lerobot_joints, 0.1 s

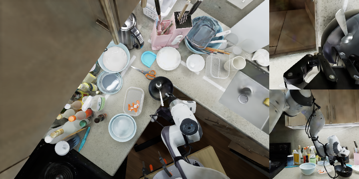R joints -9 25 -11 -123 -14 171 63, 624 -222 78, 32 -23 -92, 88 44 19, 24. Camera 718 3 861, 5 -3 -100, -44 -90 0
{"j1.pos": -8.9, "j2.pos": 25.2, "j3.pos": -10.6, "j4.pos": -123.3, "j5.pos": -14.4, "j6.pos": 170.9, "j7.pos": 63.3, "grip.pos": 28}

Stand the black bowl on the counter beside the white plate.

{"j1.pos": -6.8, "j2.pos": 17.2, "j3.pos": -11.8, "j4.pos": -127.3, "j5.pos": -15.6, "j6.pos": 165.6, "j7.pos": 63.9, "grip.pos": 44}
